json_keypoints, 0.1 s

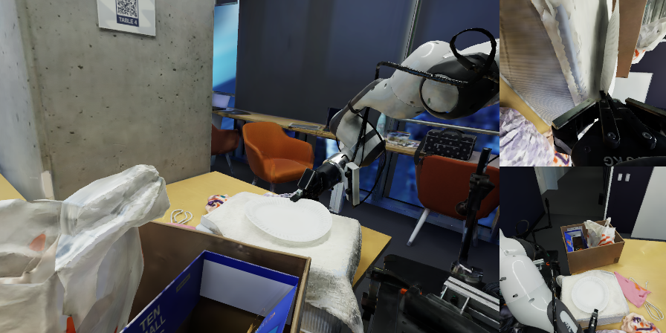R 608 -250 184, 33 88 -34, 10 33 94, 3. Camera 331 500 532, 48 -82 -31, -85 -52 6
{"arm": {"points": [568.1, -355.6, 225.0, 607.0, -254.1, 172.9, 609.3, -246.5, 194.3]}}

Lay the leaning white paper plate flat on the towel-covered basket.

{"arm": {"points": [571.4, -356.3, 227.7, 609.9, -253.9, 177.3, 611.8, -247.4, 196.1]}}
